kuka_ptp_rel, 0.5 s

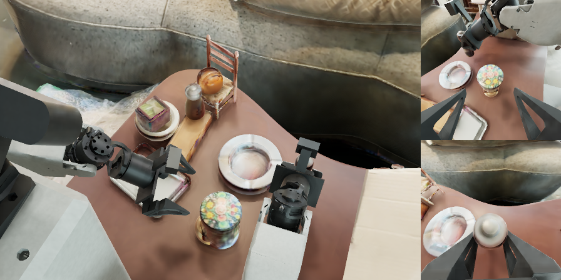R joints 8 -8 5 106 -10 -44 -5, 579 -209 122, 80 5 -60, 6 -100 0, 41. L joints 40 55 -79 -122 46 26 5, 395 -17 199, 24 -77 -60, -96 -29 -1, 90. Camera 21 -259 1095, 48 24 -85, 42 -91 -2

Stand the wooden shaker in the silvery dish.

R: PTP_REL {A1 -3.32, A2 -0.36, A3 5.30, A4 -0.05, A5 0.72, A6 -2.62, A7 1.31}
R: GRIP(0.0)
L: GRIP(90.0)
